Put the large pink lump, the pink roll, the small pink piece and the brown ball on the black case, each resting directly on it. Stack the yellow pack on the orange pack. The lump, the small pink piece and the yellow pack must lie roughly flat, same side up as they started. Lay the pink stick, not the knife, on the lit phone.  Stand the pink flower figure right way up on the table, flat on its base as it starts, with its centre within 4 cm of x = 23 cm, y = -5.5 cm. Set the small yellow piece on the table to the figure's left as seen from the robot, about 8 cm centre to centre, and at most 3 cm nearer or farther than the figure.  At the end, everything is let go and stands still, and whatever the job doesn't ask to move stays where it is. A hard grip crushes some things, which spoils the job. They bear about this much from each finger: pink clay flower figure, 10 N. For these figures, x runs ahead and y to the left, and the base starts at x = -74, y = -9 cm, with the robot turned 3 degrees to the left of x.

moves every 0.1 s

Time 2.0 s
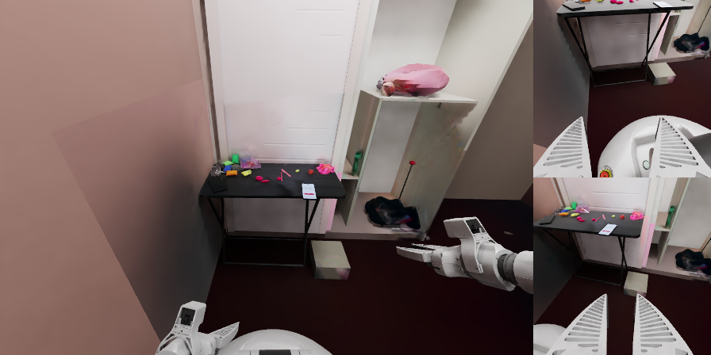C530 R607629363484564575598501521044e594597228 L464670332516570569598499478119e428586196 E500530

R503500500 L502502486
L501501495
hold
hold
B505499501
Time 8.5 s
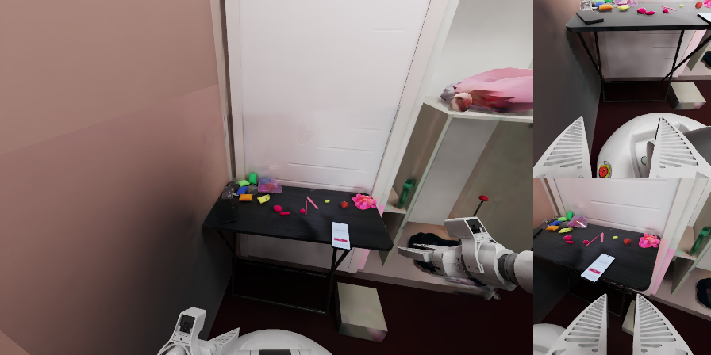C531 R610629364483564575598500522044e599596229 L468670330516570569598499479119e433584194 E500530

B521499505
B521499505
B521499505
B521499505
B521499506
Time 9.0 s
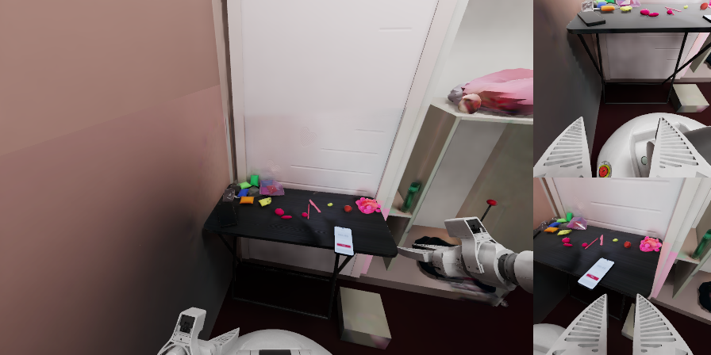C530 R606631362483564575598500522044e595598227 L464671328516570569598499479119e429586192 E500530

B521499506
B521499505
B521499505
B521499505
B521499505
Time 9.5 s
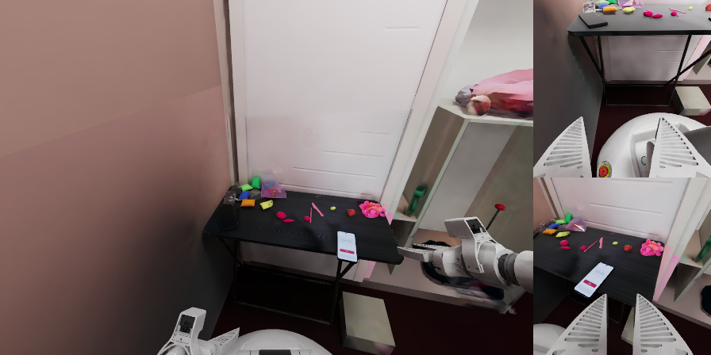C530 R604625365483564575597500522044e593592229 L462666329515570569598499479119e428580193 E500530

B521499505
B521499506
B521499506
B521499505
B521499505
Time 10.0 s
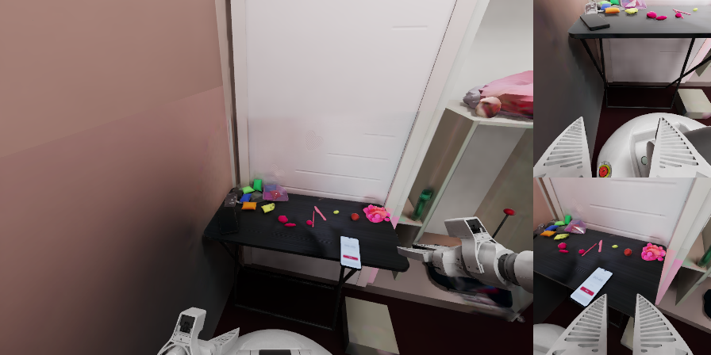C530 R606630366483564575597500523044e596597230 L464671330515570569598499480119e430585194 E500530

B521499505
B521499506
B522499506
B522499505
B522499505
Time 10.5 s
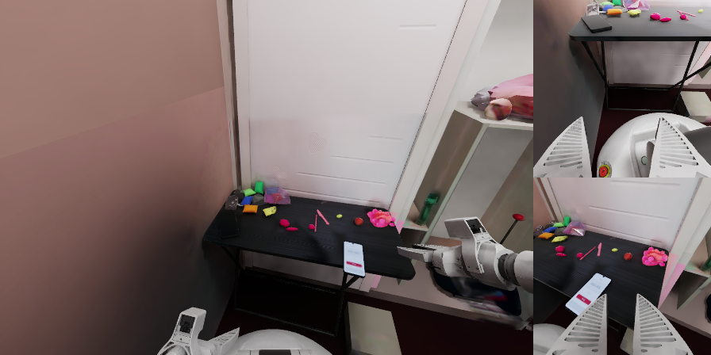C530 R605629364483564575598500522044e594596228 L462670329515570569598499479119e428584192 E500530

B521499505
B521499505
B521499505
B521499505
B521499505
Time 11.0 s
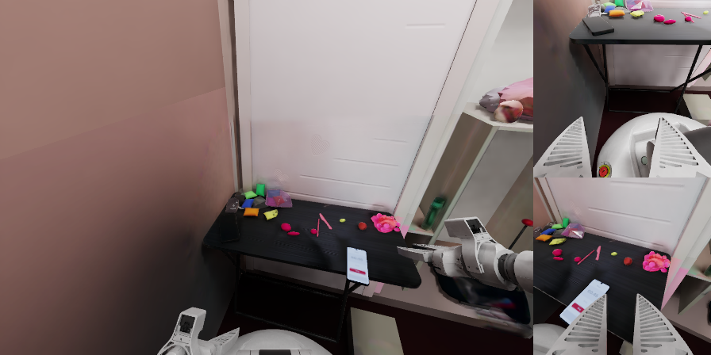C531 R606631363483564574597500523044e596598228 L463671327515570569598499480119e430586191 E500530

B521499506
B521499506
B521499506
B521499505
B522499505
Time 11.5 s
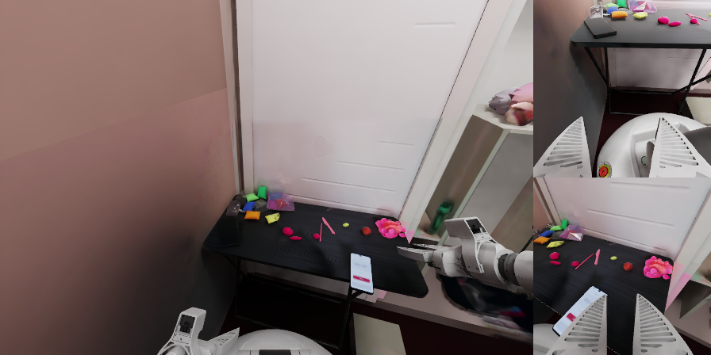C530 R607629362484564575598500520044e594596227 L464670330517570569597499477119e427584194 E500530

B522499505
B522499505
B521498505
B521498505
B521499505
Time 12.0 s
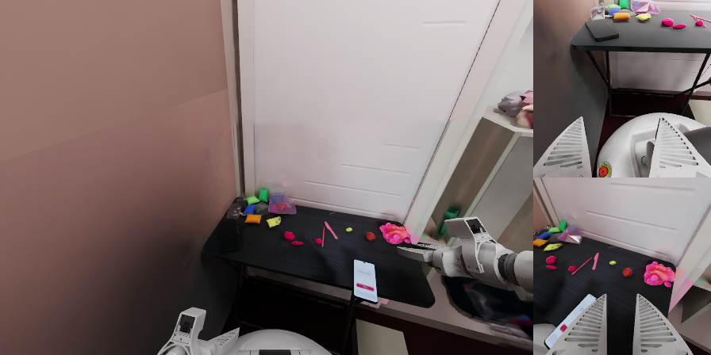C530 R607627364483564575598500522044e596594229 L464668329516570569598499479119e430582193 E500530

B521499505
B521499505
B521499506
B521499506
B521499506
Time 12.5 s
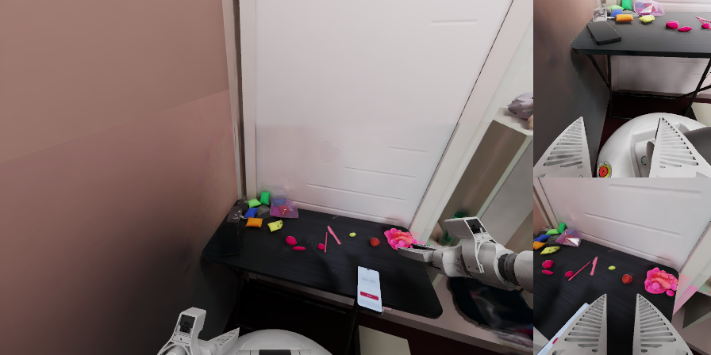C531 R607635365482564574597500523044e597602229 L464675328515570569598499480119e431590192 E500530

B522499505
B522499505
B522499505
B522499505
B516499504
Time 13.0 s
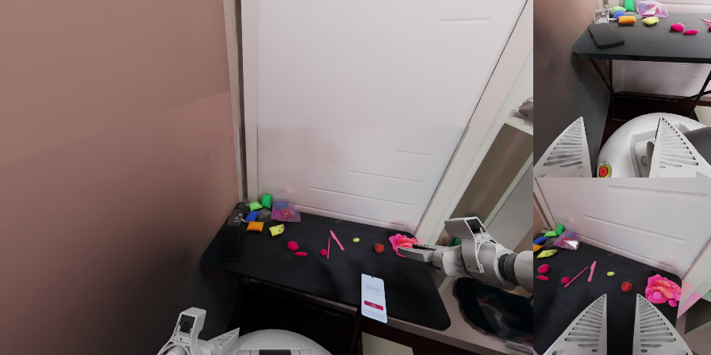C531 R603629366483564575598500522044e592596230 L460669331516570569598499479119e425584195 E500530

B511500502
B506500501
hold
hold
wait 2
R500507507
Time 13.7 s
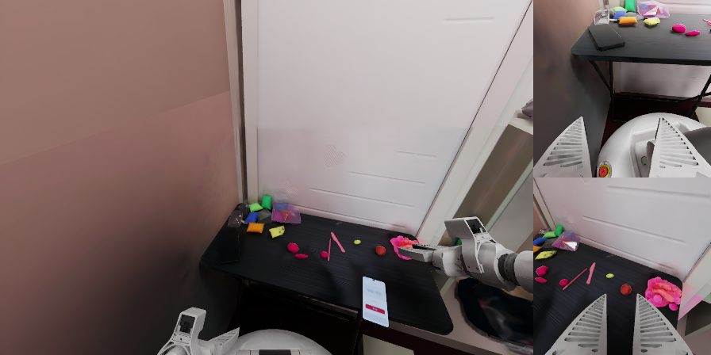C531 R603630365483564575598500522044e591596230 L460669331516570569598499479119e425584195 E500530

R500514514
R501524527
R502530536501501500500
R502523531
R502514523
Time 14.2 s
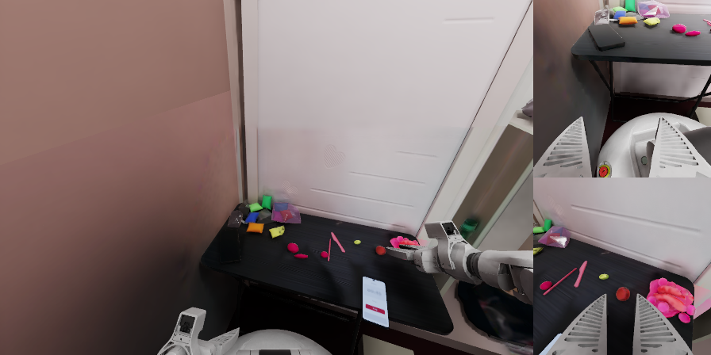C531 R603642377483564575598501521044e590598238 L460669331516570569598499479119e425584195 E500530

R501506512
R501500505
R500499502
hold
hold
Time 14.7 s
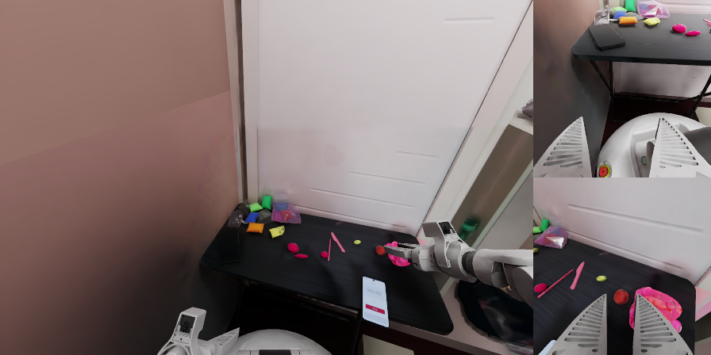C531 R603643379484564575598501521044e589598240 L460669331516570569598499479119e425584195 E500530

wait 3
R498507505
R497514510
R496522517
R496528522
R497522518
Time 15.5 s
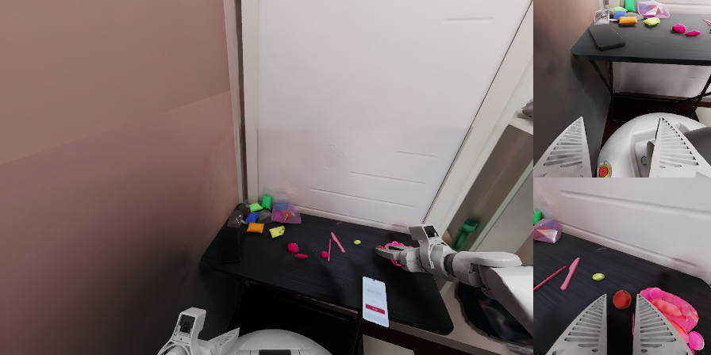C531 R601653386484564575598500521044e587600245 L460669331516570569598499479119e425584195 E500530

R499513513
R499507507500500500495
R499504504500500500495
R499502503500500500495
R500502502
